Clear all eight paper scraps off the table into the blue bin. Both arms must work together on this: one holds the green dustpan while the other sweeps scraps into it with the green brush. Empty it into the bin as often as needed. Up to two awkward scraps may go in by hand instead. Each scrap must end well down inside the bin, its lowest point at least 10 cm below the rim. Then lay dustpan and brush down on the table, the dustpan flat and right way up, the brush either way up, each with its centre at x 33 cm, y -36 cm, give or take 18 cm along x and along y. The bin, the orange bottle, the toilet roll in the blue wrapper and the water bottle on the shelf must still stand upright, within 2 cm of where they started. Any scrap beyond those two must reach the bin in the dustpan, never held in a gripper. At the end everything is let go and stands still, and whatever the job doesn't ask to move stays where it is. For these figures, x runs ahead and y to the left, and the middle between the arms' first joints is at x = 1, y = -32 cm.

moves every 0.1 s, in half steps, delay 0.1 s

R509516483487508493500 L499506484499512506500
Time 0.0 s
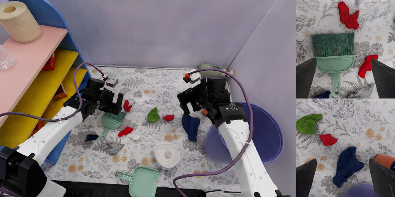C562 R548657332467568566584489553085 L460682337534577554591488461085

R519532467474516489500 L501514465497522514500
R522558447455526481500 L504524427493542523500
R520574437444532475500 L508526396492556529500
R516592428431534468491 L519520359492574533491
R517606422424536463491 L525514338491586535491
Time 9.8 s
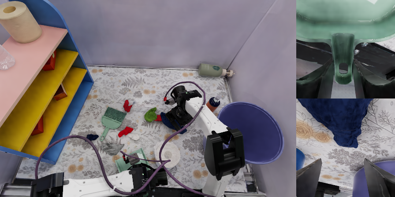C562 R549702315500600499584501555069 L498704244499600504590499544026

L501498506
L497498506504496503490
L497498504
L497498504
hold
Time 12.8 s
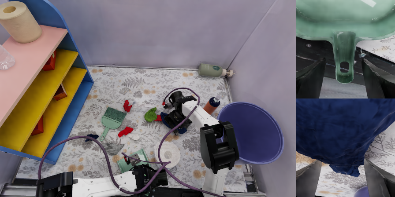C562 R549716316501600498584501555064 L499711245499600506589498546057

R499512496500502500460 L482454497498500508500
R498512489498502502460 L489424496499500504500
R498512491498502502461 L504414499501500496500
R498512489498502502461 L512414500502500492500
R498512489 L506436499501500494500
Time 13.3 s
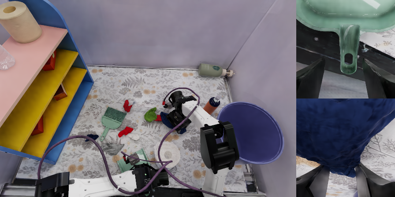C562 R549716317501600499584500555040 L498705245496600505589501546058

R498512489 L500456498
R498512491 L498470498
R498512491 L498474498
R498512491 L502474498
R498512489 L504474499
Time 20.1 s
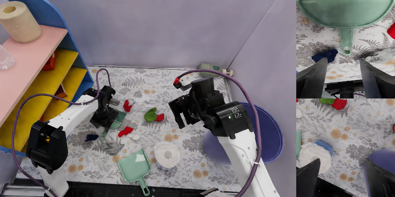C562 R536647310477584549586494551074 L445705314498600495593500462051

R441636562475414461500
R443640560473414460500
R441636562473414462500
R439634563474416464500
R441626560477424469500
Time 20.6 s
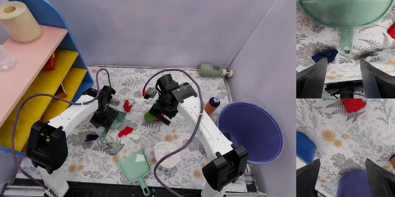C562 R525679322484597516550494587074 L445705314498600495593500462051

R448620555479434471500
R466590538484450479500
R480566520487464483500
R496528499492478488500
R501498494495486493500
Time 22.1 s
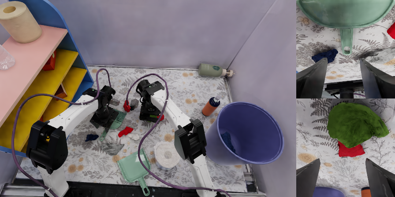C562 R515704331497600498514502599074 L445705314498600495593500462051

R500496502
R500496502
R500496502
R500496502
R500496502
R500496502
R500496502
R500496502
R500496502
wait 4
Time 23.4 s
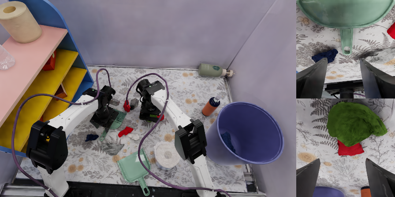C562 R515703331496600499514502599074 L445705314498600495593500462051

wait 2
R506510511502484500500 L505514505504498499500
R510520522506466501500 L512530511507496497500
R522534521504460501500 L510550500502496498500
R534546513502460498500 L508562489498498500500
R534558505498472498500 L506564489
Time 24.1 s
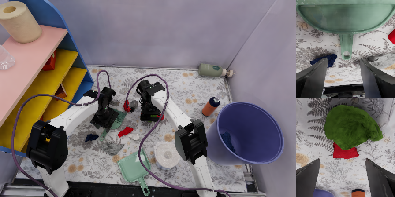C562 R516705333496600500501500600074 L445708314499600496593500464051

R529566499496482497500 L505562493
R514564501498490500500 L508548500
R506560501498494500500 L506538499
R504544503 L505532497
R504532503 L503528493493500503500
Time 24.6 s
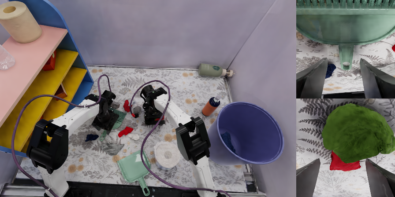C562 R519714332496600499492500600074 L445713314500600498593500464051

R507530497 L504528491493500503460
R510530492493498497500 L502528490491500502460
R510530490493498497460 L502524490493500503462
R510528490493498497460 L502518490493502503488
R508524491493500497460 L500518492495502503495
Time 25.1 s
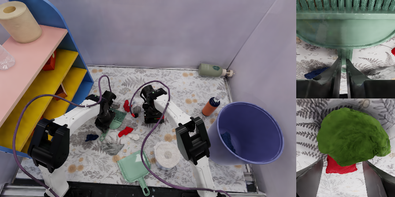C562 R519715333495600501491499600051 L446715314500600497594499465003

R507520493494500497463 L502516492
R507520495494500497463 L502516492
R505518495494500497463 L502516492
R505518495 L502516492
R505518495 L502516492
R505518495 L502516492
R505518495 L502516492
R505518495 L502516492
R505518495 L502516492
R505518495 L502516492
R505518495 L502516492
R505518495 L502516492
R505518495 L502516492
R505518495 L502516492
R505518495 L502516492
R505516495 L502516492
R509504494 L501506496496502501521
R511490494 L500494500496502501521
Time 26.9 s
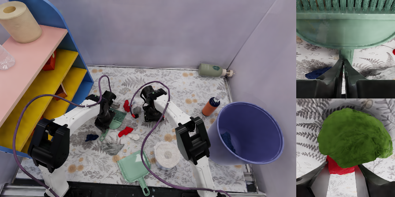C562 R519715333496600500490499600038 L446715314499600497594500465001

R520460490493502497490 L501492496498502502540
R529428485491502496490 L501490494500504500528
R527418489494502497490 L503492493502506498520
R514412501502500500490 L504492491505506497500
R502428502506498503490 L505496495507506497500
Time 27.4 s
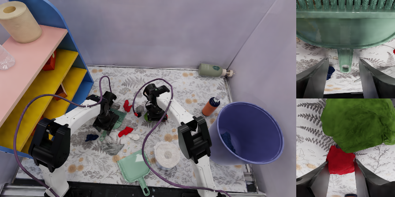C562 R524712332498600495492505600038 L445716313498600495594500465047

R495438503507498503490 L506496501509506496500
R491446504509498504490 L509498508509504496500
R491448506511498504490 L507504507509504496500
R488448508511498504490 L509510508507504497500
R488448508511498506490 L507518507507504497500
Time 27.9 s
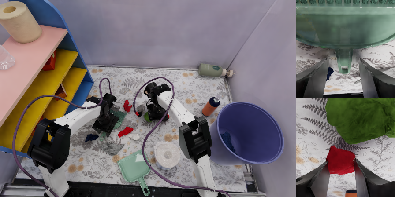C562 R525710331499600493492507599038 L445717311498600495593500464047

R488448508511498506490 L507516507507504497500
R492454511511500506490 L507516507507504497500
R495466507509500504490 L509516508505504497500
R497486504 L507516507505504497500
R498506498 L507516507505504497460
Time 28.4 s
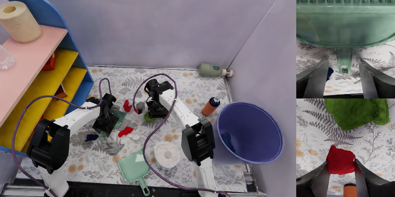C562 R524702333496600499492501600038 L445717311499600496593500464047

R498514498 L509516508505504497460
R498516498 L504516509506504499466
R498514498 L502516509504504499481
R498514498 L502516509504504499481
R498514498 L502516509504504499481
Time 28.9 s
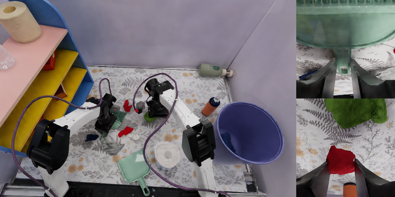C562 R524702333496600500492500600038 L446717311500600496593498464021

R498514498 L502518509504504499490
R498514498 L504518509504504499490
R498514498 L504516509504504499490
R500512498 L504516509504504499490
R500510498 L504516509504504499490
R500504500 L502518509504504499490
L502516509504504499490
L502516509504504499490
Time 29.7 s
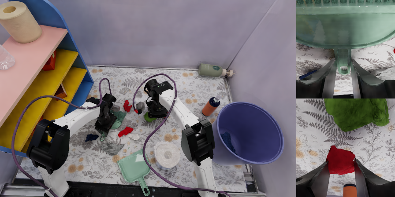C562 R524703333497600499491501600038 L446717311500600496593498464021

L502516509504504499490
L502516509504504499490
L504516509504504499490
L502518509504504499490
L504516509504504499490
L502518509504504499490
R494494499504514509490 L504502509504504499490
R488486500512530521490 L502486509504504499490
R499450471518552532490 L503452505502496500490
R510402451526570542490 L502418498500488502490
R520334437537586552490 L509406508502460502490
R527296436546596558490 L514400521506436501490
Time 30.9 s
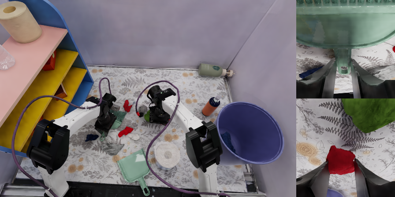C562 R527704323491600500512501599038 L446715311500600495594499467021

R529290434543598559490 L512416531508404502490
R528304432538598558490 L507432538506382501490
R526320432534594557490 L502448543504368501490
R530330430530592555490 L496460550504360501490
R540336430529588552490 L496472552504372501490
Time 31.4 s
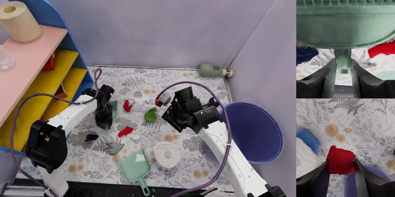C562 R534666309471588538564488576038 L450706317501600499598499521021

R550338432531584549490 L500476553504386499490
R577358450529582538490 L500490543506416499490
R598372466531578530490 L497506534506438499490
R642408485525584519490 L492526519504462501490
R669440492518586510490 L489544504498476502490
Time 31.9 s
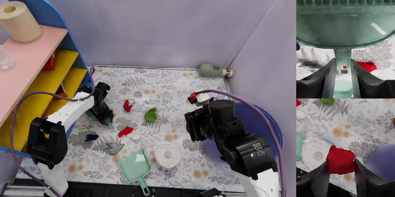C562 R546641297477573565593498536038 L451708323501600500572499569021

R690452498515588505490 L486548499497486504490
R695450501516588501490 L487540506500490502490
R685448501518580500490 L488516512504492501490
R675450503519574496490 L489498514506494501490
R637470506515556495490 L489498514506494501490
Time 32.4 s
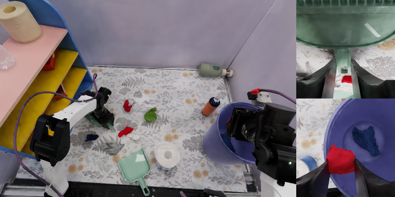C562 R583637295516571569597500478038 L450717321501600496568502573021

R606480510513542494490 L489498514506494501490
R562514514507524497490 L489498514506494501530
R538550512500516500490 L489498514506494501530
R521568508495510503490 L488480512504494501528
R517562505495508503490 L488464508504496503500
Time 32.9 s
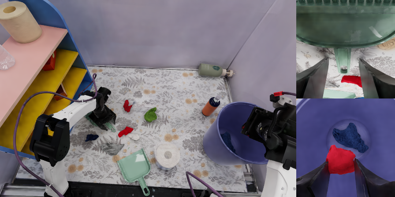C562 R598646294528576559591500458038 L450717321501600496568502574048

R517518509507506497490 L485430503502508502500
R518494514511506494490 L484396499501522504500
R518480514514506492536 L485390503504552503500
R516476511514506492536 L484400501506580501500
R515480507511506494534 L485426493504616501500
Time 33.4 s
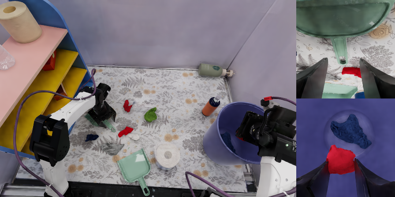C562 R598654294525580555590501457054 L450710323501600498575501566049

R514482503509506494500 L488446489504640501500
R512466500511506494500 L493458495504660501500
R511452498511506494500 L499472494502672502500
R510410502518504489500 L501480496501676504500
R511370506527504485500 L500482500501678504500
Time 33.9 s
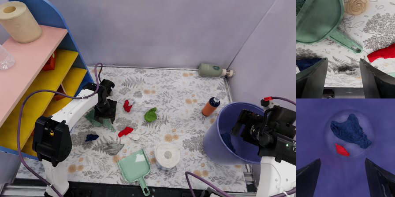C562 R597653294525580555590501457072 L450706323502600499600498492049

R489372512527494485500 L501478504504678503500
R465398512521486488500 L504476509504680501500
R412444513507468493500 L507480507504680501500
R372468518501452496500 L507480503504680501500
R340472526500438498500 L510474502504678499500
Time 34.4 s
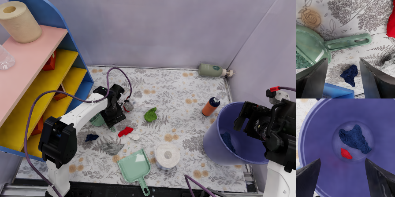C562 R589638297522573565595500468072 L451709323500600496546497411049

R331466530504434499500 L515464505507676495500
R329462540510436502500 L516458503507658493500
R328466546512440502500 L515460499507642493500
R347494523513454505500 L511464498507606495500
R360516505515466507500 L509468498505578495500
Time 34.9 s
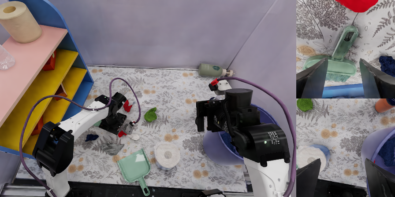C562 R553638302489577563598500518072 L452710321498600496458495409049

R389544462517484507500 L510466502505550497500
R409562433517496509500 L508468502505532497500
R426566410522506512493 L506466499505520497500
R435562406525512517493 L505466497505512497500
R432562409524516521492 L505464497505510497500
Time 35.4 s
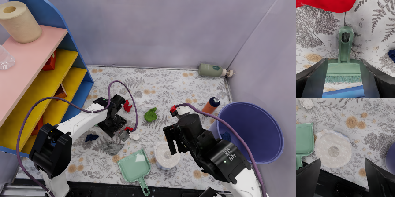C562 R530657286477579557592499539069 L453711321498600497438496422049

R425564414522516525500 L505462497505508497500
R416570416520516524495 L505462497505508497500
R410574417515514525500 L503462494505506497500
R410570427515516527500 L503466494502506498500
R412566438513520529500 L502478492
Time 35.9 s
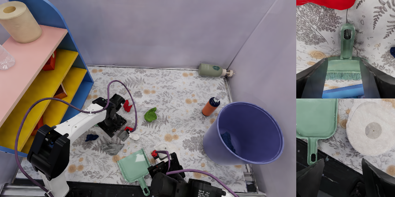C562 R516677260470576557588499548062 L453708322500600500436499423049

R415570443511518525500 L498494491
R418576439510512520500 L499500496
R438568453509510514500
R455554471509508514500 L503500505
R470522496509512516500 L505500507
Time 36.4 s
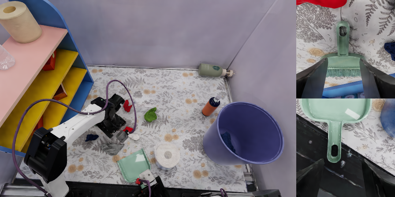C562 R505697244471576558587496549062 L453706320499600498434498425049

R478498508509510516500 L505500507
R481482515509510516500 L503502505
R483480515509508514500 L502504502
R487482514508506512500 L500506502
R487482514508506512500 L500506502
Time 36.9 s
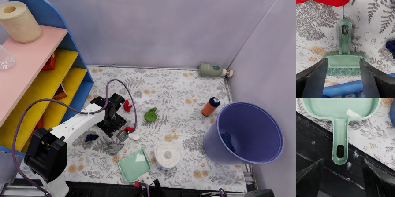C562 R503700243470575560588498547062 L453705321499600499434499424049

R489484512506504509500 L500506502
R492486509505502507500 L500506500
R495490505
R497492504
R500494502
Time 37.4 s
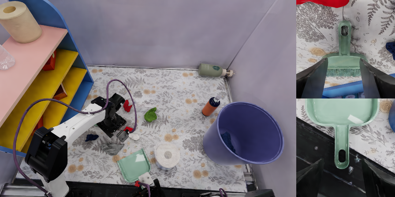C562 R502699244468571563589500545062 L453706320499600498434498424049

R500498500
hold
hold
hold
hold
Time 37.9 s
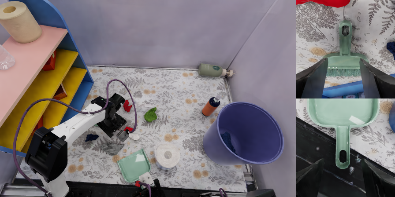C562 R501698245468571563589501545062 L453706321499600499434498424049

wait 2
R485512501499498504500 L502516500502500498500
R471524504498496508500 L506532501
R477548512499496504500 L503554493
R493572517501496496500 L499572484498502502500
R503574515500496492500 L499572484
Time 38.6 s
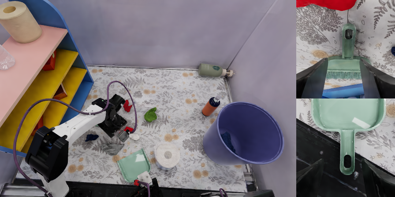C562 R499701246466570563589503545062 L454710321500600500434500425049

R502564509499496494500 L500564490
R496538501 L502538498
R493524497 L502522500
R495514495 L499518494
R499512496 L498518491
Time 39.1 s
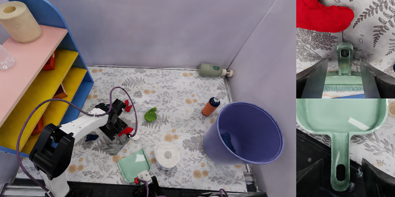C562 R499709248467570564589500545062 L454717320499600500434499425049

R503514496497498495460 L498518491496500501460
R507514497497498495460 L498518491496500501460
R507512495497498495460 L498518491496500501463
R505508495496498497474 L500518492496500499481
R505508495496498497474 L500518492496500499481
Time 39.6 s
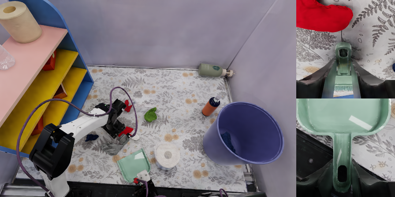C562 R499710248467570564589500546027 L453717320498600500434499425021

R505506495496498497474 L501518494496500499481
R505506495 L502518492
R505506495 L502518492
R505506495 L501518494
R505506495 L499518494
R505506497 L502518492
R505504497 L502518492
R504504499 L501518494
R504502499 L501518494
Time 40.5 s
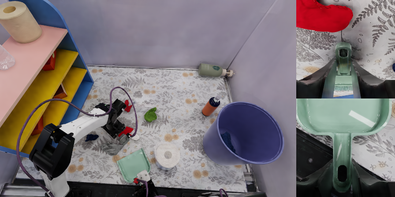C562 R499710248467570563589500546027 L453717320498600500434499425021

R504502499 L502518492
L501518494
L500518492
L502518492
L502518492
